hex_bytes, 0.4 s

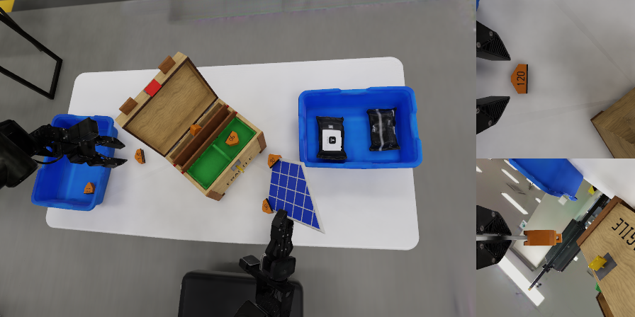R -6 722 31, 16 -32 93, -67 -73 -13, 5. L -516 778 229, 33 94 9, 25 0 -97, 45. Camera 855, -17 96 24, 99 17 0

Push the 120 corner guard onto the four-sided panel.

800800800800800800FFF7FD7FC9138077FD802636
